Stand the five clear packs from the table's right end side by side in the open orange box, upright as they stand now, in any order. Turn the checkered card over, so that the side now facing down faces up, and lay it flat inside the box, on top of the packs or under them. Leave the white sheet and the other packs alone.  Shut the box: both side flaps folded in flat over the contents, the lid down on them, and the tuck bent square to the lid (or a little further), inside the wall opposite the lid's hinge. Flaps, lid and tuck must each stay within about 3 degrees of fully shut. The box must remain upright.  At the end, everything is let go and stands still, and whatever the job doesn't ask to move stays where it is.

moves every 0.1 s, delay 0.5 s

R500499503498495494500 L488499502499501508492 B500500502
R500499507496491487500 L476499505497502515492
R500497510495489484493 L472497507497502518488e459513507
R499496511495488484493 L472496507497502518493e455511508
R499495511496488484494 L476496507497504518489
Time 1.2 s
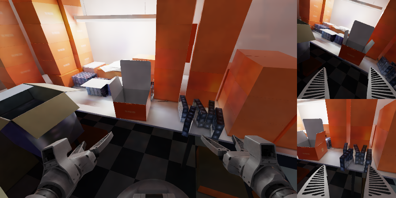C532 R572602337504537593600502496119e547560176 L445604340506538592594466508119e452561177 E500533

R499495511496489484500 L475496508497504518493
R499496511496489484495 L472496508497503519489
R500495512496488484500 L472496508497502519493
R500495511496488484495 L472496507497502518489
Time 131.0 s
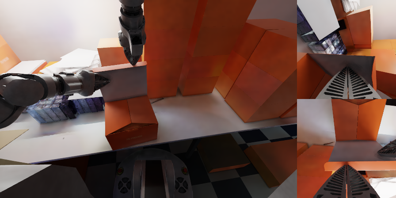C545 R483572384489592539403499475000e563480313 L450591375536550579521413545000e382548230 E500544

R499503496
R498503496
R498503496
R498503496
R498503496
R498493499 L493500488
R497484501 L486500476
R490487512 L484505467
R484495523 L484507466
R485514515 L484507466
R488527504 L484506466
R493526490 L484506467498501499500
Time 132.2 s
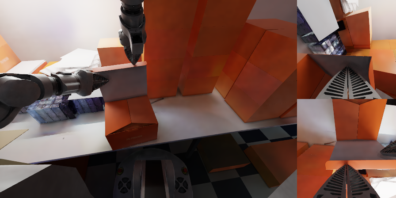C545 R483571385490592539403500475000e562481313 L448589373536549580521413544000e383548226 E500544

R498522481e511501502 L483506467499501498500
R503514471e517494499 L481508469500502497500
R504508466498500500500 L480509470501504497500
R506504465497499499500 L479510471502505497500
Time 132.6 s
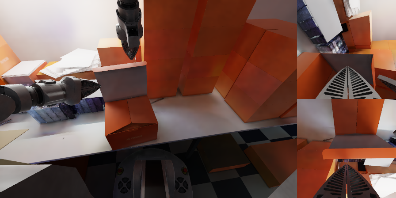C545 R479570392489592539403499475000e557486315 L441589361536549580521413544000e387550210 E500544

R505504464496500499500 L479510472503505496500e511500484
R506506464495500499500 L477510472503505496500
R506508464495500500500 L476510473503505497500
R506510465495500500500 L476510473504505498500
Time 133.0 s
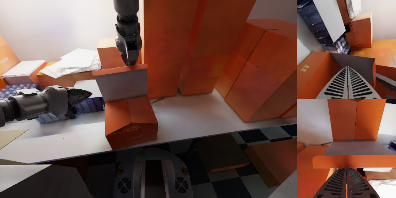C545 R479578384490592538403500475000e560486316 L434590349539548579522412542000e393549197 E500544

R506513466494500499500e509501500 L477509473504506498500
R506516467494500499500e507503501 L477508474504506497500
R504519467494500499500 L477507475504505497500
R505522468495500499500 L485503486502503499500e494495504
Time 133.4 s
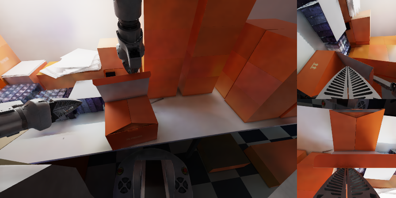C545 R483582371491594533403500475000e565482314 L426593338548542578521409536000e397548191 E500544

R506524469495500499500 L494500497e493487501
R506526470496500500500 L498501499
R505528472497500500500 L498501499
R505529475 L498500500
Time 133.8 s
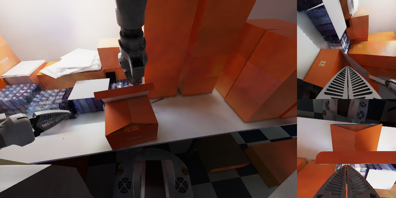C545 R485587359493596527403500475000e569482314 L417597327555536575520407529000e398550191 E500544

R505530477e502515507 L498500501e495486499
R504532479e501518508 Le494484499
R502529481 L500502499
R501521486
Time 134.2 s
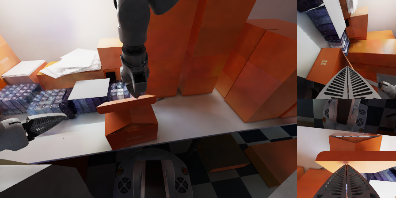C545 R488596348493597522403499474000e570483314 L415598325557534575520406528000e396548192 E500544

R501518490
R501518493 Le495484500
R501517493 Le494482500
R501514493 L500503498
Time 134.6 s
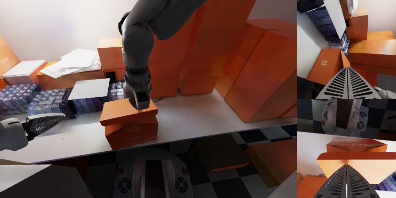C545 R490607340494597522403499475000e571487316 L415598325557535575520406528000e395545192 E500544

R500510494
R500509495
R500508496e500509503 Le495486501
R500508496e500510503 Le495484502
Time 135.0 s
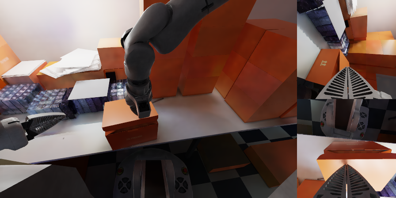C545 R490614338494597521403499475000e570489317 L415597325557534575520406528000e394543192 E500544

R500507496
R499506497
R499506497
R499505497
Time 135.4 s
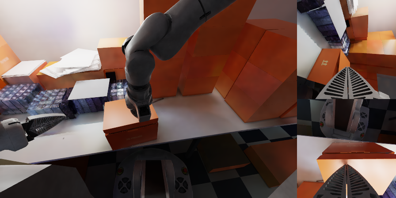C545 R490618337494597521403499475000e569491318 L415598325557534575520406528000e393541192 E500544

R499503497 Le497491501
R500502498 Le497492501
R500502498
R500502498
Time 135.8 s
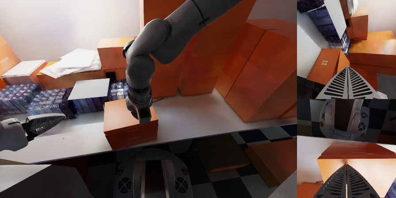C545 R491620337494598521403499475000e570494319 L415598325557535575520406528000e392538193 E500544

hold
hold
hold
hold
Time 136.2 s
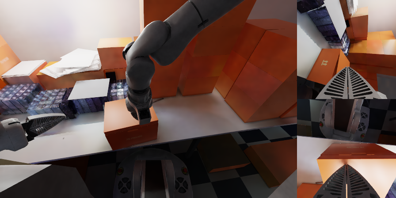C545 R490621336494598521403499474000e569494319 L415598325557535575520406528000e392536193 E500544

hold
hold
R499504502
R499508503
R498509503
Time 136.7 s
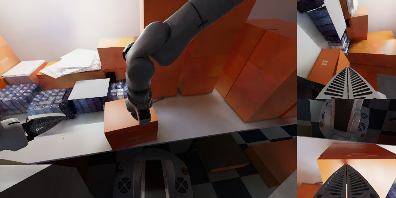C545 R490621336494598521403499474000e569495319 L415598325557535575520406528000e392536193 E500544

R499507502
R499506502
R499506502
R499506502
R499508502
R499510502
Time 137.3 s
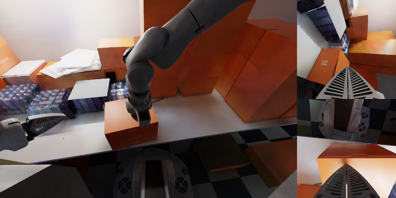C545 R490624337494598521403499474000e568496320 L415598325557535575520406528000e392536193 E500544

R499511502
R499511502
R499511502
R499511502
R499511502
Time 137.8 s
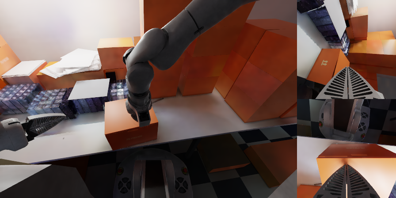C545 R490624337494598521403499474000e568497320 L415598325557535575520406528000e392536193 E500544

R500511502
R500511502
R501511502
R501511503 B500502507
R502511503 B500502508
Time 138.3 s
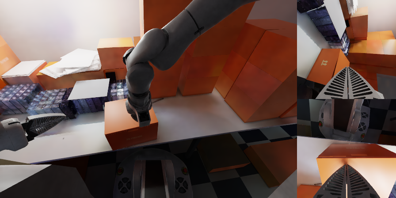C545 R490624337494598521403499474000e568497320 L415598325557535575520406528000e391536193 E500544

R503511503 B500502510
R503511503 B500502511
R504511503 B500502513
R504511503 B500502514
